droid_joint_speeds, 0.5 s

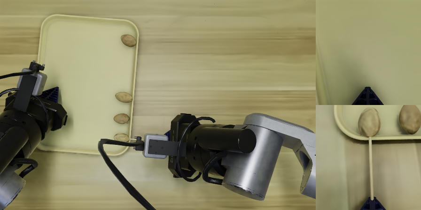R joints -45 -46 68 -105 -59 46 -112, 280 -9 24, 4 56 -82, 100 -7 1, 2. L joints -10 51 -36 -106 21 41 59, 394 221 14, 60 -22 -77, -34 -94 0, 0. Camera 300 -3 849, 7 0 -100, 0 -100 0

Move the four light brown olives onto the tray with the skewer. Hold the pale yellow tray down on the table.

[0.02, -0.20, -0.04, -0.15, -0.10, -0.02, -0.06, 1.00, 0.00, 0.00, 0.00, 0.00, 0.00, 0.00, 0.00, 1.00]
